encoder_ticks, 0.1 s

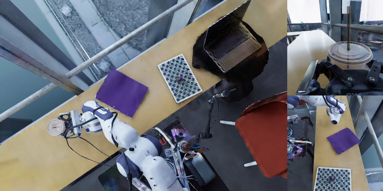R joints -4 82 26 -68 92 125 27, 709 379 114, 32 94 -6, 95 -33 -1, 87. Camera 425 -52 1430, 12 -10 -99, -54 -84 1
2006,2987,2342,1277,3096,3465,2353,87

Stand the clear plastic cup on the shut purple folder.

2010,2972,2329,1263,3109,3456,2342,87
